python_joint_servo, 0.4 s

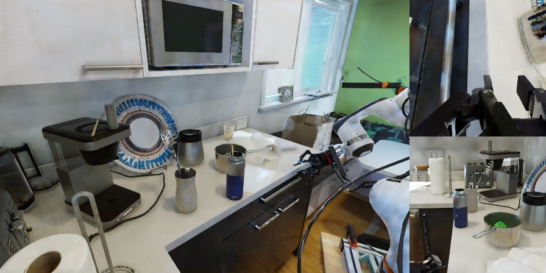R joints 61 -31 -140 -121 50 114 -21, 286 -457 33, 83 36 -42, 52 -27 81, 34. Camera 324 543 550, 41 -84 -36, -90 -43 -1
arm.servo_j([1.059, -0.534, -2.436, -2.110, 0.865, 1.992, -0.363])
arm.gripper.move(0.034)

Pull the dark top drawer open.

arm.servo_j([1.005, -0.609, -2.443, -2.162, 0.936, 2.171, -0.540])
